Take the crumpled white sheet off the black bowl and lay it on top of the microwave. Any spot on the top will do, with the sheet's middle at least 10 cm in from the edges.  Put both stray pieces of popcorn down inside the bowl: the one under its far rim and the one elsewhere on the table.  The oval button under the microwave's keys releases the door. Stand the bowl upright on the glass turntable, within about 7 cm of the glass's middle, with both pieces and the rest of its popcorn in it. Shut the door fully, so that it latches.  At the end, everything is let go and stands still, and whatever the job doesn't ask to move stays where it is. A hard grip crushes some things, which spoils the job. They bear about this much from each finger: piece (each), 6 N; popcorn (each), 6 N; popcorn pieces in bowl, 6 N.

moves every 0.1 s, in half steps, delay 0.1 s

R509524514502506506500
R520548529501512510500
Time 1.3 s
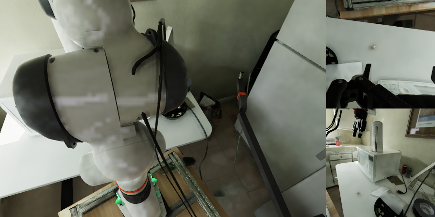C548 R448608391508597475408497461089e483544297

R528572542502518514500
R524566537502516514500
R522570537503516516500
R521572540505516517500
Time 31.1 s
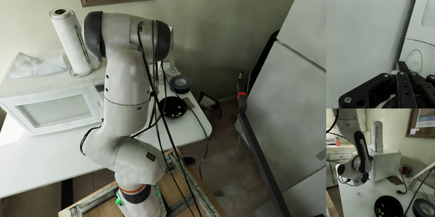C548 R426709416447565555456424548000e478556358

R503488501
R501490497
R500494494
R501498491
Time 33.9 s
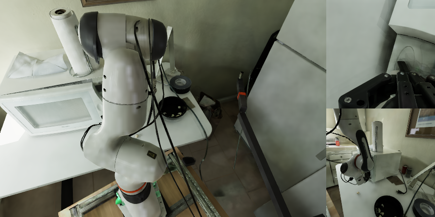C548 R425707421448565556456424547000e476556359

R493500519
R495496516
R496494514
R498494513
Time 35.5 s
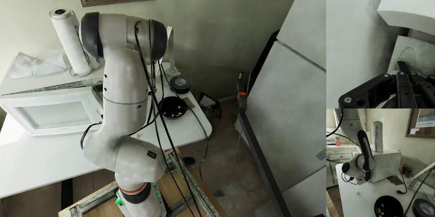C548 R424707420447567552453426548000e475555357

R529350464498460467500
R534346467498460461500
R537350465502460460500
R539356465503462457500
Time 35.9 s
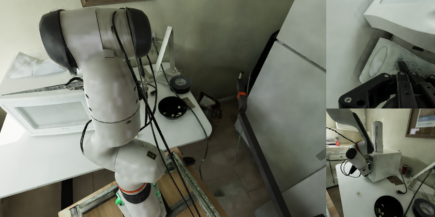C548 R424692418445574538438433540000e468546340

R538362461504462459500
R538368459505462461500e444508287
R541374458505462461500e450522306
R500500500500500500500
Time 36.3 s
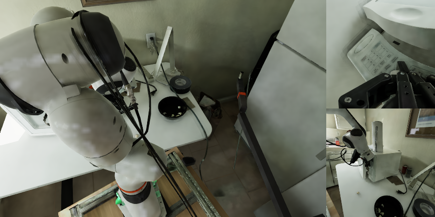C548 R424670418453583529419446523000e458542312

R500500500500500500500
hold
R503498501
R522490483
R542484466
R555462454500494494500
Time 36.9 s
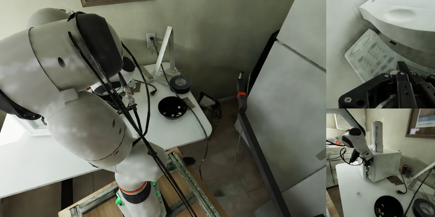C548 R423669417452582530420445524000e457543309

R568446441501488489500
R563432439500482479500
R556426439500478473500
R549416443500474466500
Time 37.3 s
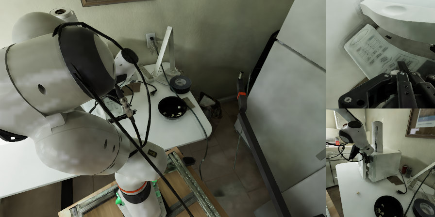C548 R427659417452583529417446516000e456544298

R549408449501470462500
R548402458503468461500
R547398462503468461500
R515414468503472463500
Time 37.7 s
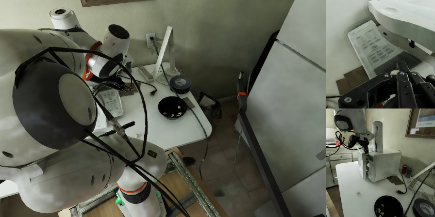C548 R428641414460588526409459499000e451549283

R483430474502476466500
R457472478498486473500
R442506482494492481500e487504500
R445532484491498486500e492496513
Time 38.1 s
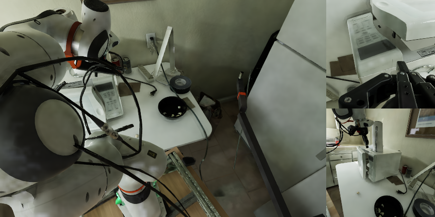C548 R421626413467591527406470485000e449553276

R471540488490500488500
R482542495493502490500
R489542504493504492500
R491542505493504492500
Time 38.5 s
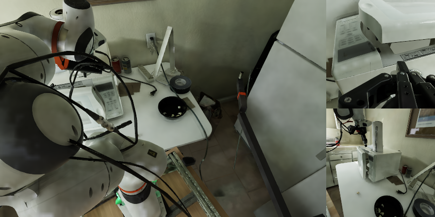C548 R410625411468591525406472483000e448553277

R492540502493504492500
R497538503495504491500
R503538503495504491500
R507538502495504491500
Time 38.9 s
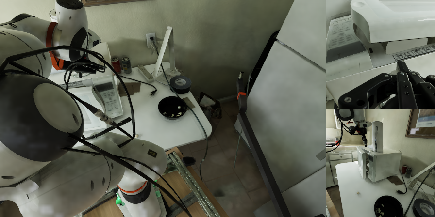C548 R405626411468592524405472484000e448552279

R511538503495504491500
R511538503495504491500
R514538504495504491500
R518538503495504491500
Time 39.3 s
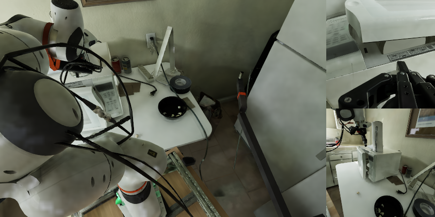C548 R401626411468592524405472484000e448552280

R524536503495504491500
R530536503495504491500
R533536504497504490500
R534536502497504490500
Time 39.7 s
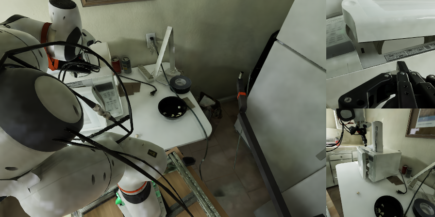C548 R400626412468592524406472484000e448552280

R534536502497504490500
R532536503498504492500
R528528502498504494500
R517516501
R508506500
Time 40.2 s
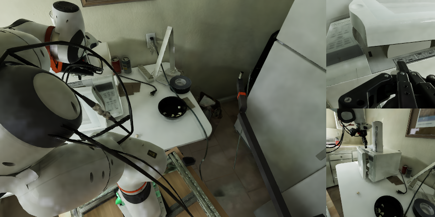C548 R403630412471593523405474486000e447551281

hold
hold
hold
hold
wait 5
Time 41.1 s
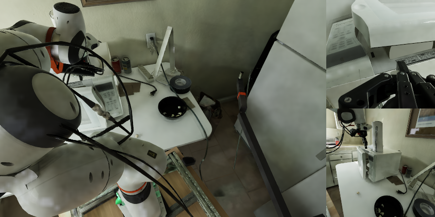C548 R404631412472593523404475486000e447551281

hold
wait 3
R494522502
R487542506
R481558512
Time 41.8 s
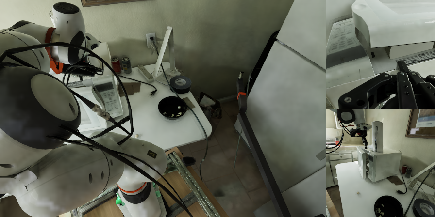C548 R404632412473593524404475486000e447551281

R474568517
R471572520
R470572524
R471552503495498504500
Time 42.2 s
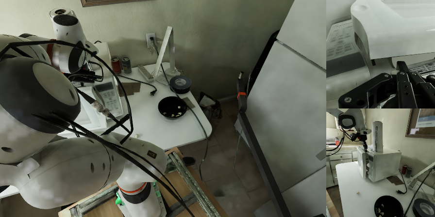C548 R402640412474594524404478485000e446551284

R475530481491494505500
R475510453490492503500
R475502432490490501500
R473498408487488500500
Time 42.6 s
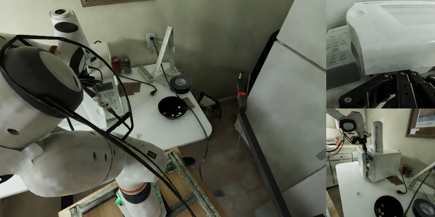C548 R399646410475594521404478484000e447549287

R477496394485488498500
R482492388485490498500e526524423
R488490416489494499500
R487490416489496499500
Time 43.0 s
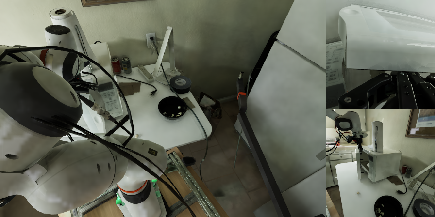C548 R396647398476596514405479478000e448552280

R485492412487494498500
R482494401484492497500
R486494421489494497500
R481492420489494497500
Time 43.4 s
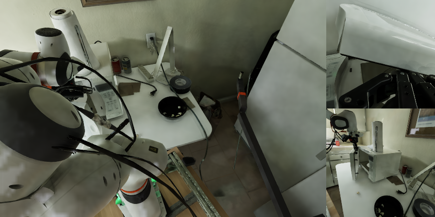C548 R394647386478597508405480475000e451554273

R480492414486494496500
R474492403484492495500
R478492423486494496500
R473492420488492495500
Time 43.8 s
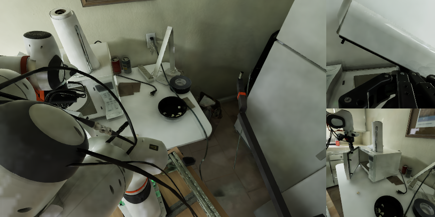C548 R391647376480598503406481472000e453557268

R470492417487492493500
R463494407485490492500
R469492426487492492500e522498495
R462490424487492492500e518494503
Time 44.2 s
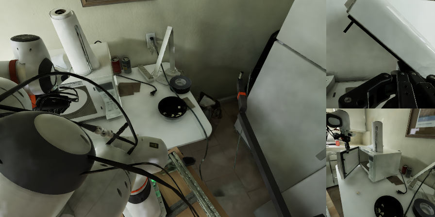C548 R387647364483598497407482468000e457558264

R457490421484490490500
R449490411484488488500
R457490430487492492500
R453490429484492490500
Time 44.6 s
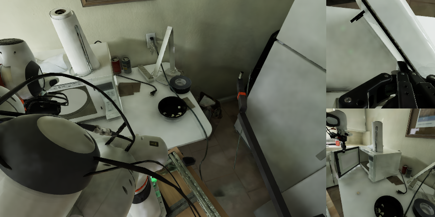C548 R383647355486599492408484464000e459559263

R447490424482490491500
R440490416480488489500
R450490432482490491500
R444490429482490491500
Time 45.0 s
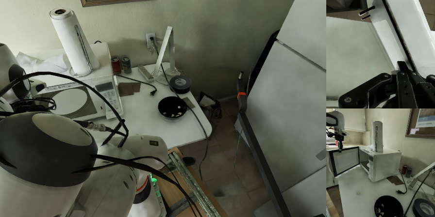C548 R377648345492599488409487460000e459558264

R441488426482490489500
R438488421479488488500
R446486433482490491500
R449484443482492491500
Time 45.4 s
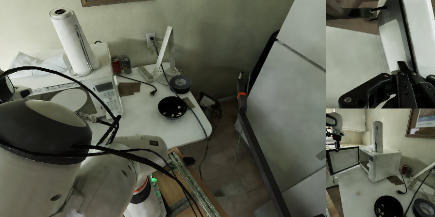C548 R370648335497598483411489456000e458556267

R456484453485494492500
R460484458485494492500
R463484463485494492500e484472555
R467482466487496493500e485474553
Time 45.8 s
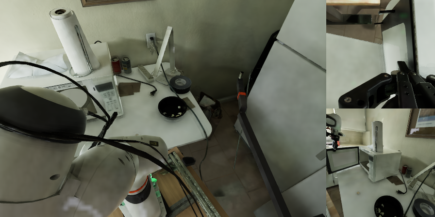C548 R365648328500598479413490453000e456554270

R470482472487496493500
R473480473488498495500
R474482477488498495500
R476482478490498495500
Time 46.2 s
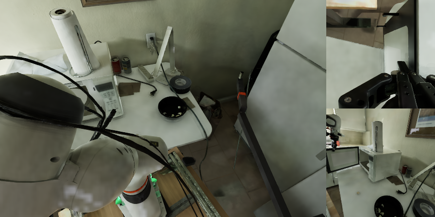C548 R362648325503597477413491451000e455553274

R476482478490498495500
R480480481490498495500
R485480486491498497500
R488480489492500496500
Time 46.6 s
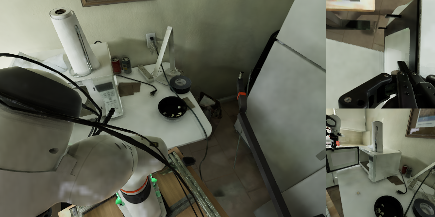C548 R360649323504597476414491450000e454552275

R489482493492500496500
R489482493493500498500
R489482493493500498500
R490484495493500498500
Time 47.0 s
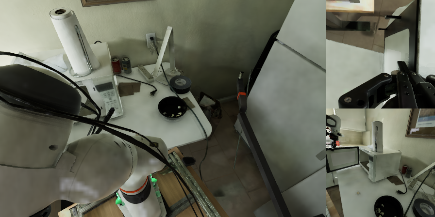C548 R360648323505597475414492450000e454552276

R492488496
R495494497
hold
hold
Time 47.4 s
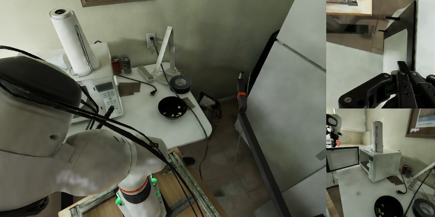C548 R359646322506596472414491450000e453551279

hold
R503502501
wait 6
R529504518
R552506534502504499500
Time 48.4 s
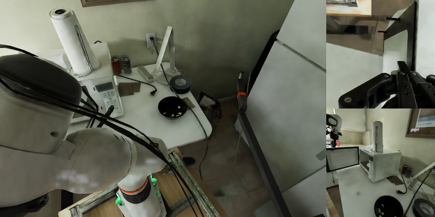C548 R359646322506596472414491450000e453550280

R576508548
R586516553496504501500
R588522552492504502500
R588528552490506503500
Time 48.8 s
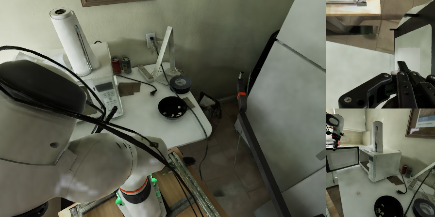C548 R366647328506596472412492453000e455551278

R584534549490506503537
R582538550489508504537
R581540550489508504534
R557530537493506504524
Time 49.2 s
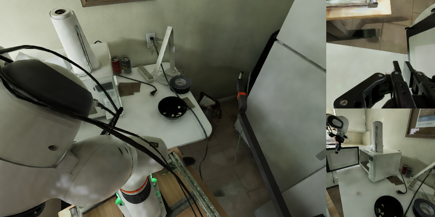C548 R379651338504594467409490460018e456550278

R556532539493506504514
R557534543493506504505e505486530
R566542551491508505500e502482541
R550536539493506504500
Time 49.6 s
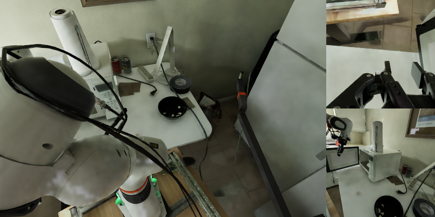C548 R388654344503593463407489466038e455550280

R550540541492506507500
R552544545492506507500
R562548552491508505500
R547542538491506505500
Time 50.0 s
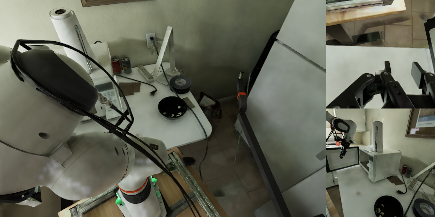C548 R396658351500592461405488472038e454548284

R548544540492506507500
R550548541494506506500
R559554549495508506500
R546544534495504506500
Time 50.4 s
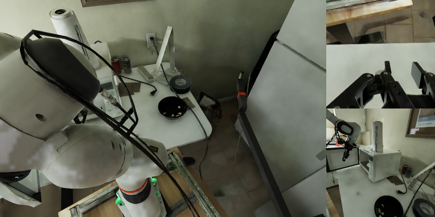C548 R404662358498591458403487478038e453547290

R547548536495506506500
R550552539497506503500
R560558546497508503500
R546548532497504503500
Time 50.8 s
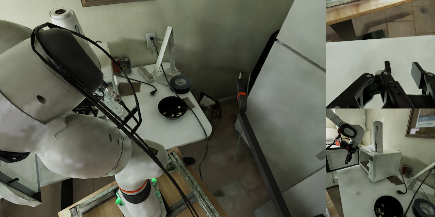C548 R411666363496591458402487482038e453545295

R546552532497504505500
R549556535499506504500
R559564542501506502500
R546552528
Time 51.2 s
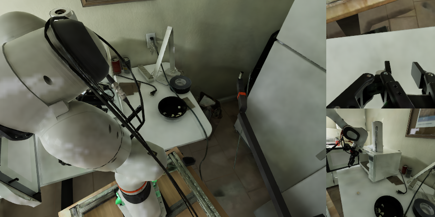C548 R419672371494591458401488488038e453544304

R546556528499504503500
R547560531501506502500
R556568539504508501500
R541558525503506501500
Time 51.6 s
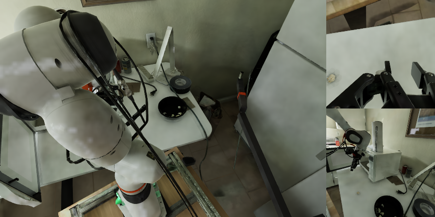C548 R427678377494591460401490492038e455543312

R543560524503506501500
R546564528504508499500
R554570533505510496500
R538560522502508499500
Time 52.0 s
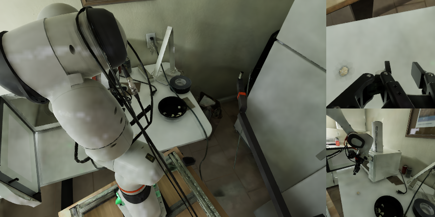C548 R435684383494593463400492495038e458543320

R538562522502508499500
R542566527503510497500
R546570532505510496500
R532560522502508499500
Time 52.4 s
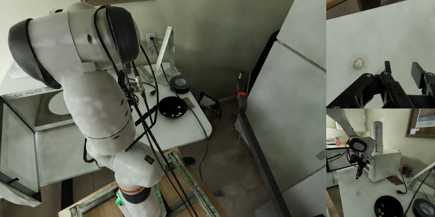C548 R442689388495594466400495499038e463543327

R524556518501508502500
R520552517501506502500
R516546518502506499500
R513544515
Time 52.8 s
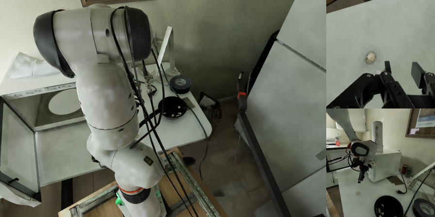C548 R450696392496595468400497503038e469545335

R507540510501506502500
R504536507
R503534503501504502500
R503534503
